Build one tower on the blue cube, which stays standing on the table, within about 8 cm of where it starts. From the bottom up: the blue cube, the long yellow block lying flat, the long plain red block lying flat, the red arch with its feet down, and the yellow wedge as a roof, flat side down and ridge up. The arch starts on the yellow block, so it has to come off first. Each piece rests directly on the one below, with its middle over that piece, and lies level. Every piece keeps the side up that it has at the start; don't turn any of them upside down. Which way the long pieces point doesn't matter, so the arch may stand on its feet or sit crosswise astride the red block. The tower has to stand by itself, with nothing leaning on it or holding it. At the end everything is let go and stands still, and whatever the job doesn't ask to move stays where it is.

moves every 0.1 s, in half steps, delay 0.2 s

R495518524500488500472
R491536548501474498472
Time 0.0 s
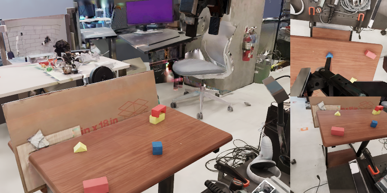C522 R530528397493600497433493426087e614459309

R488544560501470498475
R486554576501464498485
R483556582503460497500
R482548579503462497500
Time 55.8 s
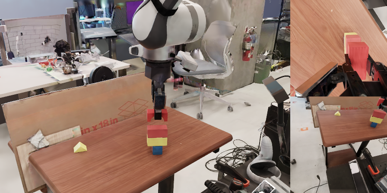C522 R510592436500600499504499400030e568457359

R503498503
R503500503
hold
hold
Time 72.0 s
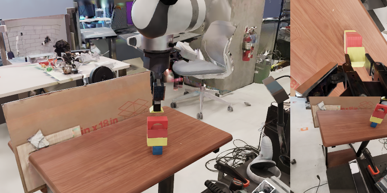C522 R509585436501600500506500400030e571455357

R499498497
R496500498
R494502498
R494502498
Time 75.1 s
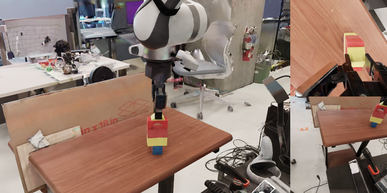C522 R510591436500600500506500400030e569456359

R499500502500500500530
R499500502500500500522
R499500502500500500513
hold
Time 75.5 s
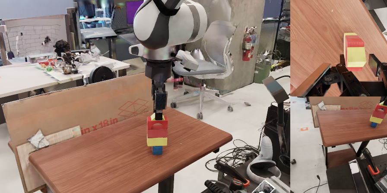C522 R510591436500600500506500400056e569456359

hold
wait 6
R500470500
R500440500
R502402496
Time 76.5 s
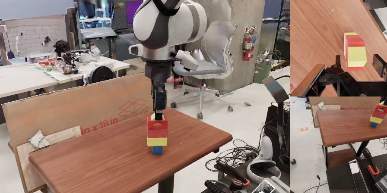C522 R510591436500600500506500400059e569456359

R508370490
R512390488
R515424485
R520464484
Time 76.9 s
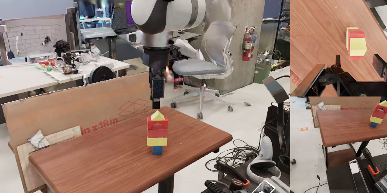C522 R507578438498600500507500400059e572455356

R520490484499500493500
R519498486499500493500
R517498490
R514496493
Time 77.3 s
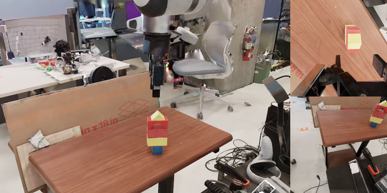C522 R508574437498600499507500400059e575453353

R511494494
R506494496
R503494497
R501496498
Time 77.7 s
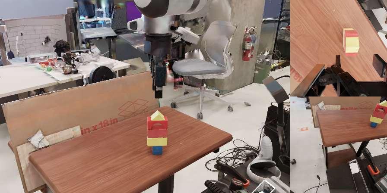C522 R510574436500600500507500400059e576453352

hold
hold
hold
hold
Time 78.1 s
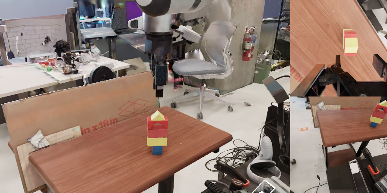C522 R510573436500600500506500400059e576453352

hold
hold
hold
hold
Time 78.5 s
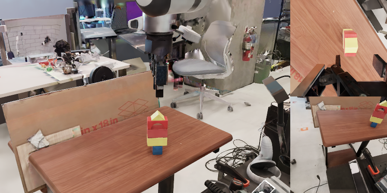C522 R510573436500600500507500400059e576453352

hold
hold
hold
hold
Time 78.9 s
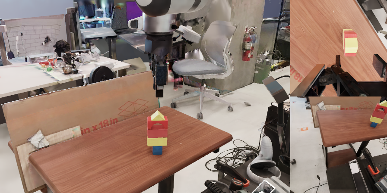C522 R510573436500600500507500400059e576453352

hold
hold
hold
hold
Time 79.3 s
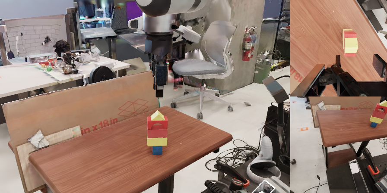C522 R510573436500600500507500400059e576453352

done
